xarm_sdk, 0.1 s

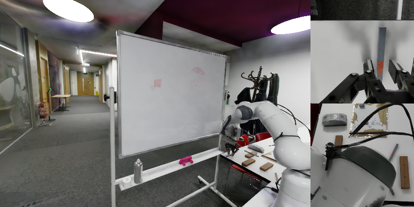R 416 521 15, -1 0 -100, 4 100 0, 32. Camera -859 -121 665, 49 86 -13, 87 -49 4
arm.set_servo_cartesian([415.9, 521.1, 15.0, 179.7, -0.3, 177.9])
arm.set_gripper_position(311)

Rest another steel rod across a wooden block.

arm.set_servo_cartesian([415.9, 521.2, 15.0, 179.7, -0.3, 177.9])
arm.set_gripper_position(276)
